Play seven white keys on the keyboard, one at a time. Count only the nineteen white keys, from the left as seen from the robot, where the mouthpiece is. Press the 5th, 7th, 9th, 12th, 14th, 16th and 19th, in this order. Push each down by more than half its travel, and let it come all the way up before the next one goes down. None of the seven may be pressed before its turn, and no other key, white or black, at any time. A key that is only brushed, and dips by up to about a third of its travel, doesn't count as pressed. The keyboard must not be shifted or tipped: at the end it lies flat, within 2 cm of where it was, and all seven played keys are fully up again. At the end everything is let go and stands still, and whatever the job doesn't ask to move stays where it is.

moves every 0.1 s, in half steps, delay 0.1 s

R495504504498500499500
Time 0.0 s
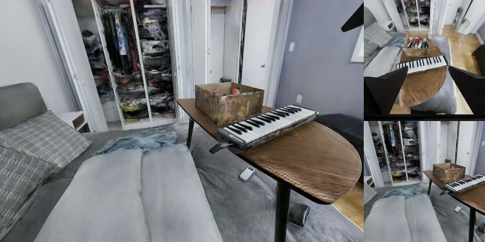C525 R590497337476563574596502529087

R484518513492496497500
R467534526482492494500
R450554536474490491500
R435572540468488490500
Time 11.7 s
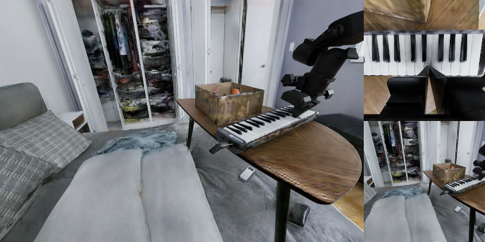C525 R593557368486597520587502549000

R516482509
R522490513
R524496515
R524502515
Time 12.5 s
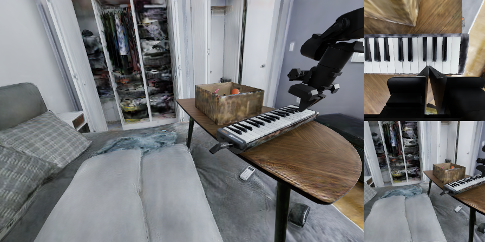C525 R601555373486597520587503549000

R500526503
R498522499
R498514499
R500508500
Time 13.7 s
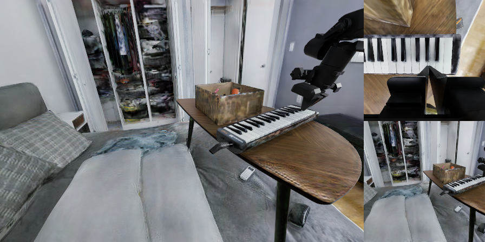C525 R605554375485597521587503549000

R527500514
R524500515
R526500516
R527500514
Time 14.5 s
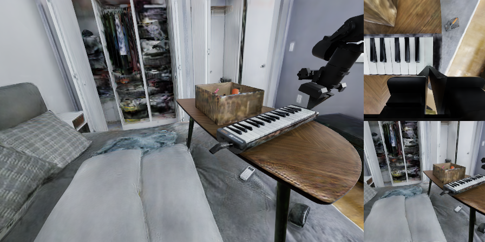C525 R614556380485597520587503549000

R500514500
R500516500
R500516500
R500508500
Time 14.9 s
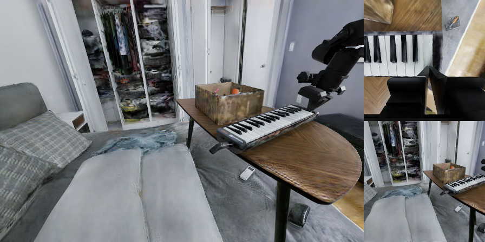C525 R614558380485597521587503549000

R500506500
R500510500
R500496500
R501484498
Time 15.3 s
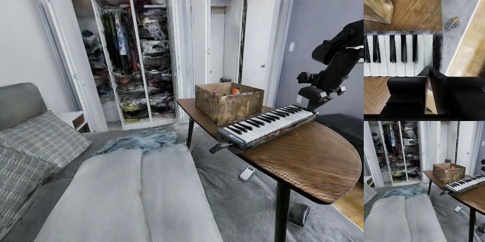C525 R614558380485597521587503549000

R500474500
R499472502
R502484501
hold
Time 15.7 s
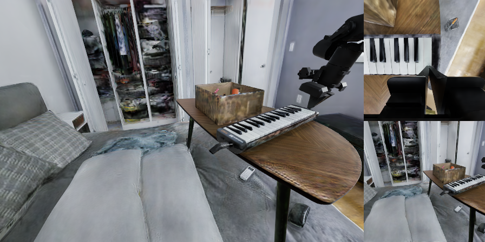C525 R614555380485597521587503549000

hold
hold
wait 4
R500490497502500501540
R500482493502500501540
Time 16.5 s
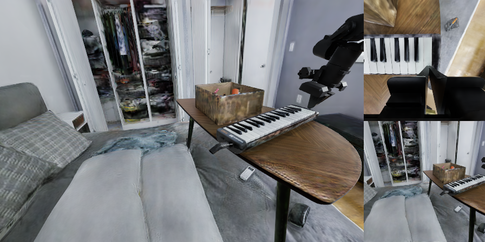C525 R614554380485597521587503549007

R500476490500500500540
R501476488500500500540
R499476487499500502538
R500478490500500500528
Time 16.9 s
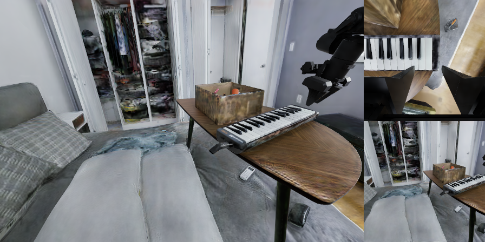C525 R614550378485597521587503549069

R501480488498500499507
R500478490
R500476490
R499476487
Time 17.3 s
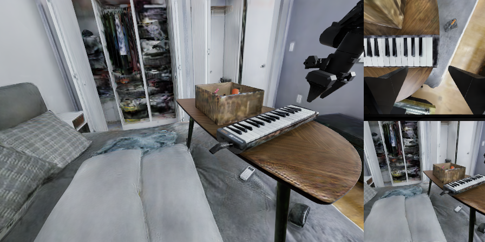C525 R614545377485597521587503548087

R498476489
R500478490
R500486493
R501494498
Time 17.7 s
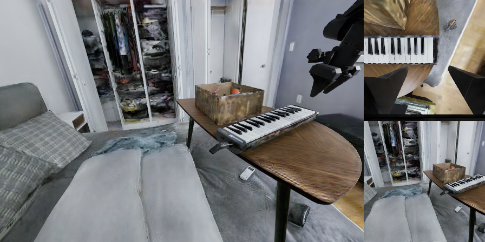C525 R614541375485597521587503548087

hold
hold
hold
hold
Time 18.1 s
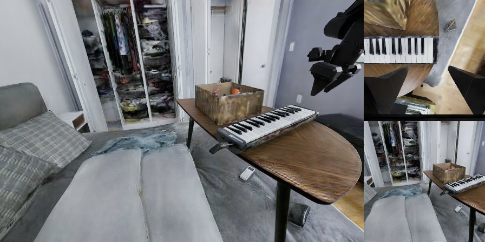C525 R614540375485597521587503548087

hold
hold
hold
hold
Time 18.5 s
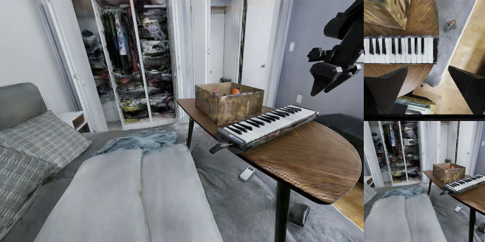C525 R614540375485597521587503548087

hold
hold
hold
hold
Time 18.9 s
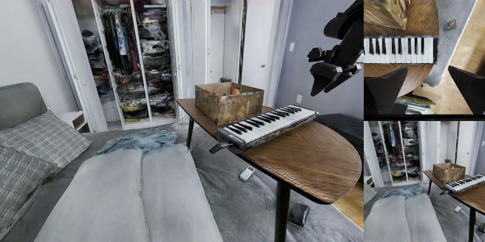C525 R614540375485597521587503549087

hold
hold
hold
hold
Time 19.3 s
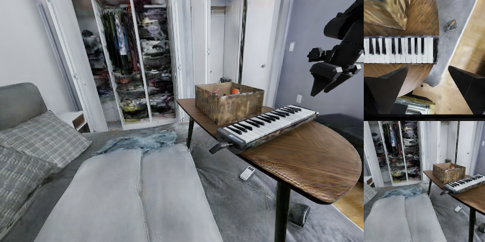C525 R614540375485597521587503549087

done
